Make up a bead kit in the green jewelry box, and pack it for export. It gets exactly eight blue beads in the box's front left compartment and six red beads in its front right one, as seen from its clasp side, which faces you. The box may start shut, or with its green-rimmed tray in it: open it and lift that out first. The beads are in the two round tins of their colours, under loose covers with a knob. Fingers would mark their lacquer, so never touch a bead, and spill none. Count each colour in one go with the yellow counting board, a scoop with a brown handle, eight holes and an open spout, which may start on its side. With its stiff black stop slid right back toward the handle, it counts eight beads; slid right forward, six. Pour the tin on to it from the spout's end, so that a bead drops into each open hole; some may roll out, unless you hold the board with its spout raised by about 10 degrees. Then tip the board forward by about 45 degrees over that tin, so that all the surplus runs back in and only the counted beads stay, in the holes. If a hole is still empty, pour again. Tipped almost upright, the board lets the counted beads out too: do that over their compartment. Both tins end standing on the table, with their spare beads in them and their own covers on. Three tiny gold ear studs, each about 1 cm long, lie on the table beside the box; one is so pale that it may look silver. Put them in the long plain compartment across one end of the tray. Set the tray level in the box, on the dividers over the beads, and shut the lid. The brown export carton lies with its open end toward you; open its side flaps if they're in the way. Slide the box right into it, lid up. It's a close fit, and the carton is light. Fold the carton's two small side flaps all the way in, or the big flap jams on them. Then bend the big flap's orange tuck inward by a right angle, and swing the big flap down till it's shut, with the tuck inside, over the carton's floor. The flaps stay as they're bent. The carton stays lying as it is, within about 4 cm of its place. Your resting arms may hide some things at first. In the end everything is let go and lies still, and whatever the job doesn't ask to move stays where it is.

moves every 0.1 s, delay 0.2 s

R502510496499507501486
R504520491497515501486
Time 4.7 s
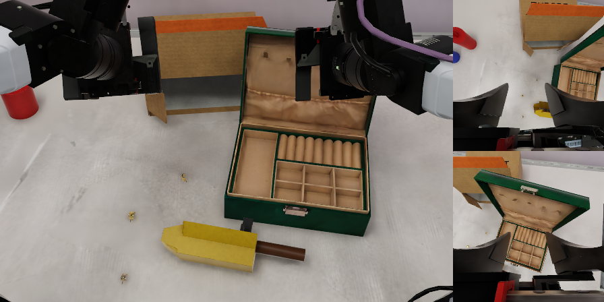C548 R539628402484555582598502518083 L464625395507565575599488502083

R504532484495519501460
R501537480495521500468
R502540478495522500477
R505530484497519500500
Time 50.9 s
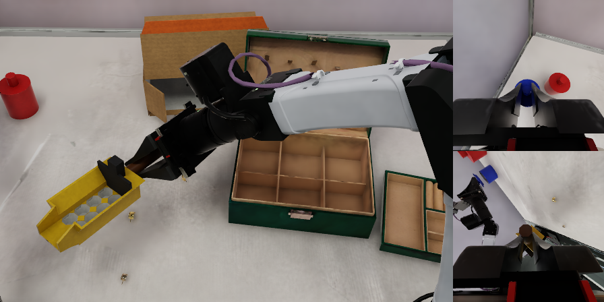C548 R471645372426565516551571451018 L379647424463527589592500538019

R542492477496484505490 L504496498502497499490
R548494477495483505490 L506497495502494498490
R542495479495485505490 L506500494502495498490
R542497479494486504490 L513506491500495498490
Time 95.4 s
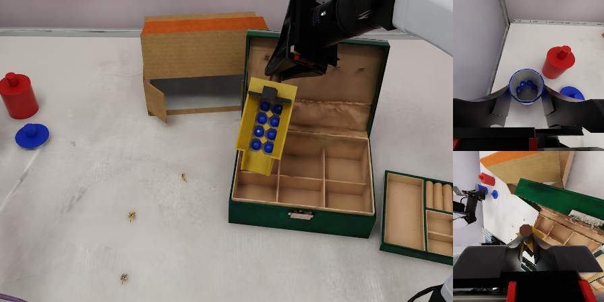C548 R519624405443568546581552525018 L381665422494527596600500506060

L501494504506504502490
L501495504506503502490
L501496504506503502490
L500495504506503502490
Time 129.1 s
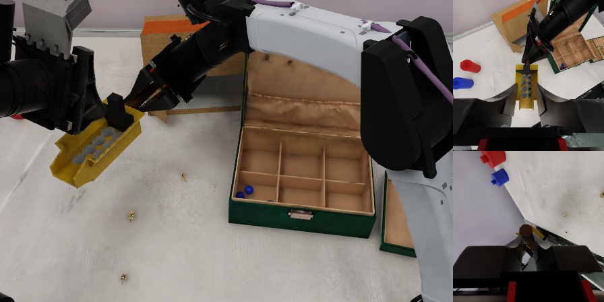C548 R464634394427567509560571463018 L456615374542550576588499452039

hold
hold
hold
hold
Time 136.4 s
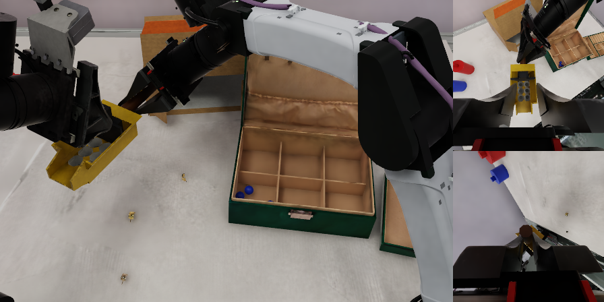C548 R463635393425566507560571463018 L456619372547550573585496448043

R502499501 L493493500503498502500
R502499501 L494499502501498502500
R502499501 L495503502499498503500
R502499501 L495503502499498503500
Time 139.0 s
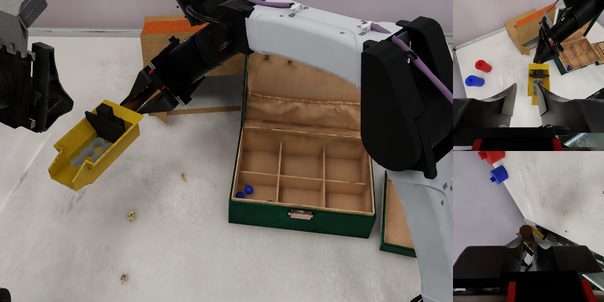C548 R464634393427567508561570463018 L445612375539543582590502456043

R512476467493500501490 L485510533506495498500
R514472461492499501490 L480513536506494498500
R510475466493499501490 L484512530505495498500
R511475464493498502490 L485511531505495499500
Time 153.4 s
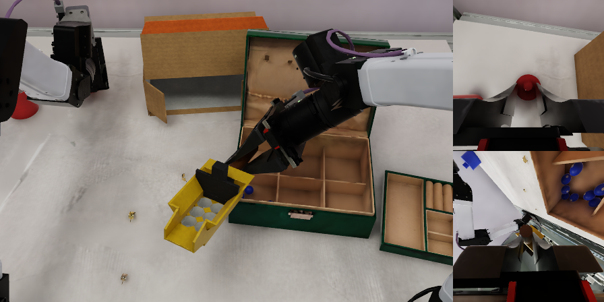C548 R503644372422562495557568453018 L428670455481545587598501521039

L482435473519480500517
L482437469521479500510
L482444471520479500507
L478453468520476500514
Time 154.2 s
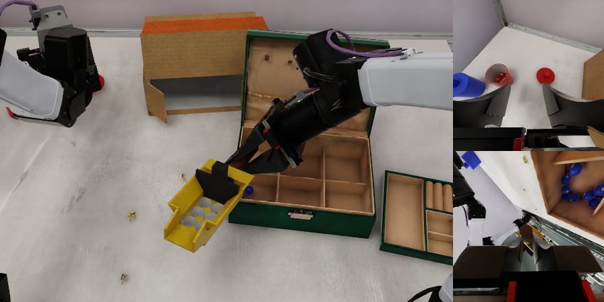C548 R503644372422562495557568453018 L420657435452529583587504549072

L475490477518475502509
L474499477516473503505
L475506487515475503500
L477511493512478503500
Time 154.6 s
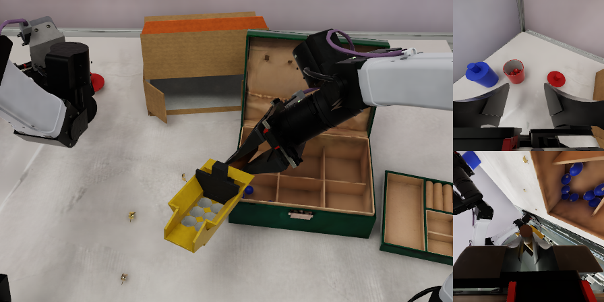C548 R503644372422562495557568453018 L415656430439520577579501562080

L481508496511481503500
L485499499510485502500
L491493503508490501500
L496490506507494500500
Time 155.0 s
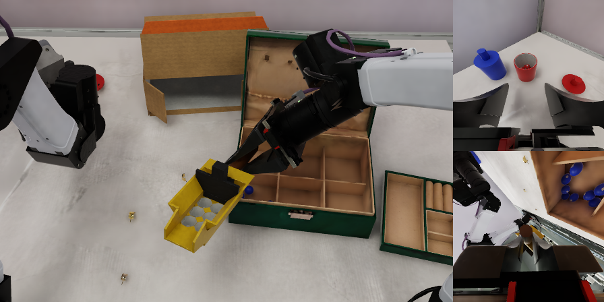C548 R503644372422562495557568453018 L409665427425513565566502575082

L498493506505496500500
L499498505503497500500
L499501505
L500500505502498499500
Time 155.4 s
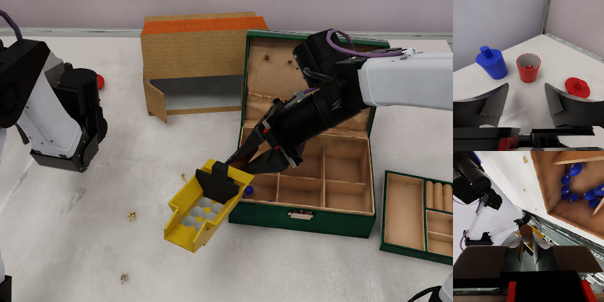C548 R503644372422562495557568453018 L409666427423511563564500577082

L500499506502498499500
L500496506503498499500
L500495506503498499500
L500495505503498499500
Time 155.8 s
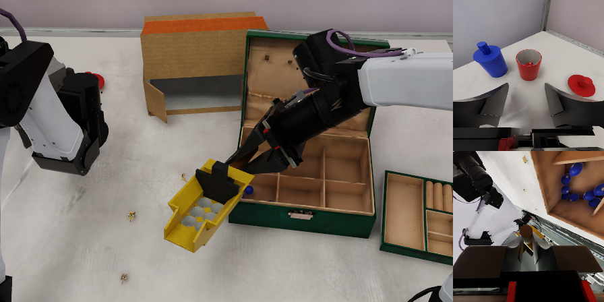C548 R503644372422562495557568453018 L409668427423512563564501577082

L500493505503498499500
L500493506503498499500
L500493506503498499500
L500494504503498499500
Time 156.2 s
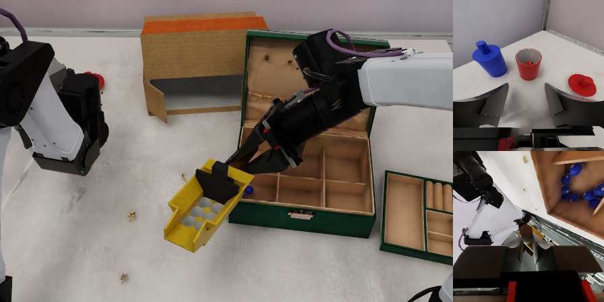C548 R503645372422562495557568453018 L409668427423512563564501577082

L499497501
hold
hold
hold
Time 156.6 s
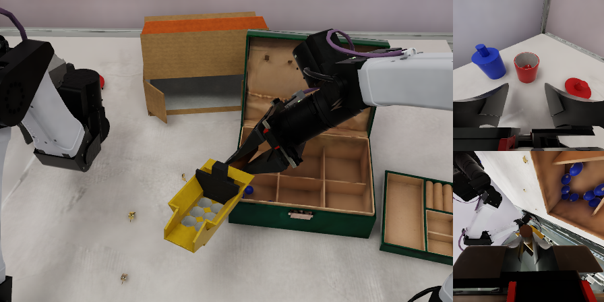C548 R503645372422562495557568453018 L409666429423511562563499578082

hold
hold
hold
L500498506501502500500
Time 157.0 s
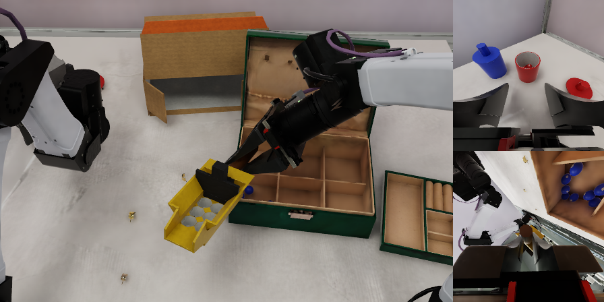C548 R503645372422562495557568453018 L409667428422511562562499578082

L499498511502504500500
L496501514502505501500
L492506515500505501500
L486512514496504502500
L482513514493504503500
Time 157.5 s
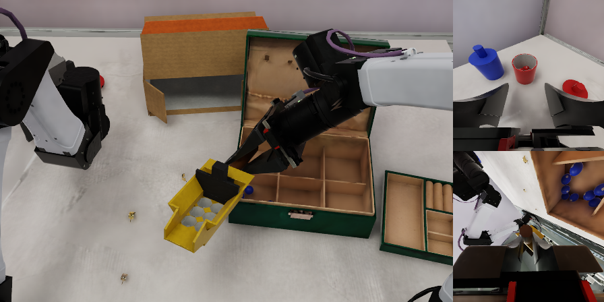C548 R503645372422562495557568453018 L409666431423510563563497577082

L481509516493504502500
L482509515493504502500
L487508511494503502500
L490508509495503502500
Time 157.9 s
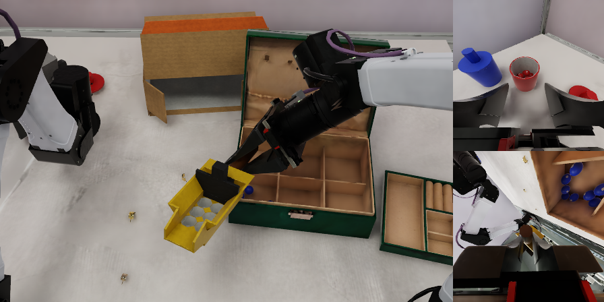C548 R503645372422562495557568453018 L402669435423511563563499577082

L492508508495503502500
L492506508496503502500
L491504507497503502500
L491500505500501501500
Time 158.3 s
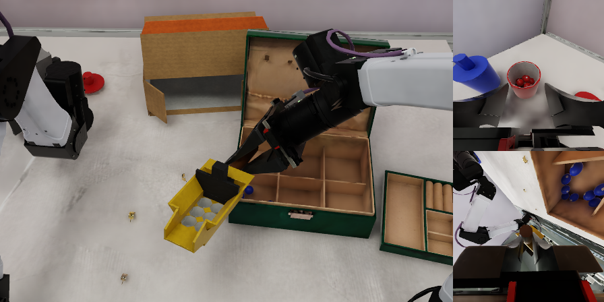C548 R503645372422562495557568453018 L400669437423512563564500577082

L491496503502499500500
L493496502
L495497502
L496498501
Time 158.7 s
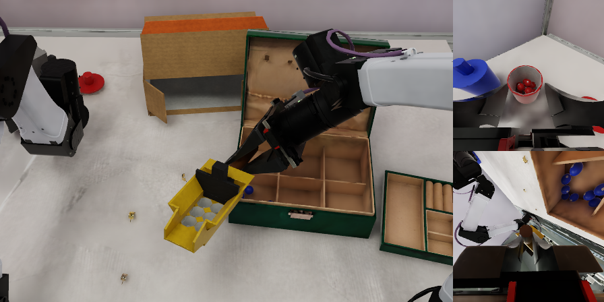C548 R503645372422562495557568453018 L398669438423512563563500578082

L496498501
L496499501
L497498501
L497499501
L498499501
hold
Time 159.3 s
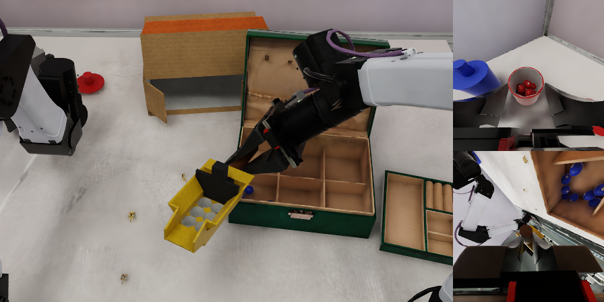C548 R503645372422562495557568453018 L397669438423512562563500578082

hold
hold
hold
hold
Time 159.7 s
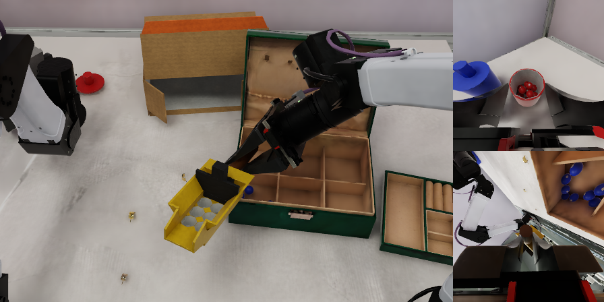C548 R503645372422562495557568453018 L397668438422511562562499578082

hold
hold
L501500500500500501466
L501500500500500501466
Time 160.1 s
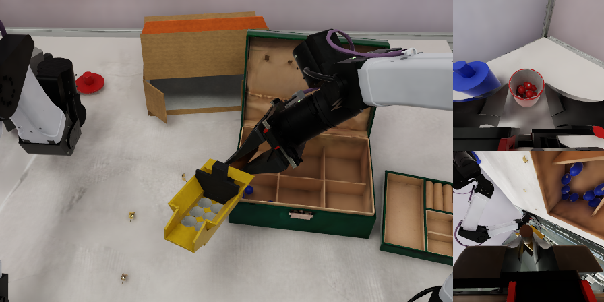C548 R503645372422562495557568453018 L397668439423511563563498578082

L500500500499500501475
L501500499499500500489
L501500500499500500489
L501500500499500500488
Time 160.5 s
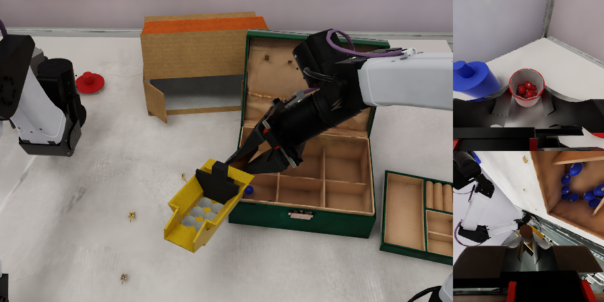C548 R503645372422562495557568453018 L397668439423510563563498578060

L501500500
L500500499
L500500499
hold
L501499498497499500490
L502497496495497500490
L504488496495497500490
L505480495496497500490
L509476495497500499490
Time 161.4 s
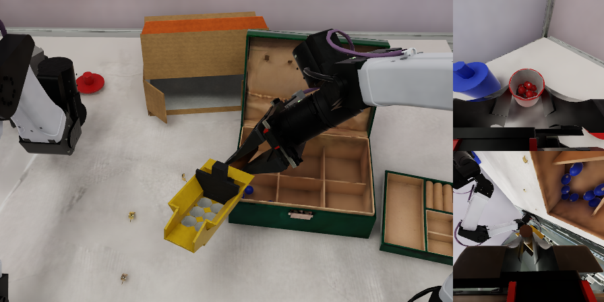C548 R503645372422562495557568453018 L397668439422511562562500578060

L513473497498502497490
L521461490498507495490
L527450482497510493490
L532443470496512492490
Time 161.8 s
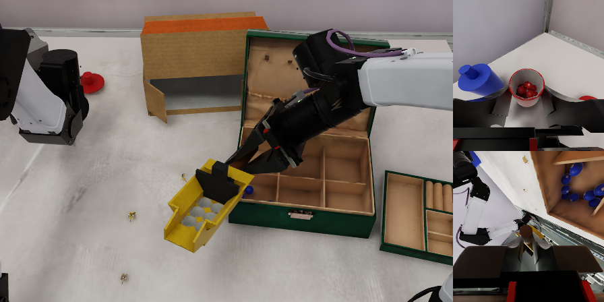C548 R503645372422562495557568453018 L399666437423517561563508577060

L534441462495512491490
L533448458494512491490
L532457455492512491490
L531466453490512492490
